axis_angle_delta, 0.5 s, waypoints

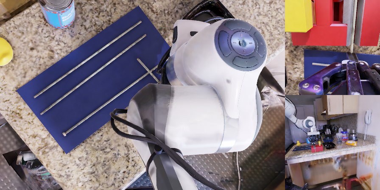R 548 23 59, -1 1 -100, -67 74 1, 3. Camera 455 200 708, 10 -19 -98, -2 -98 19

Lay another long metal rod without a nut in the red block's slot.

position: 0.0 0.1 0.0; gripper: 2.5
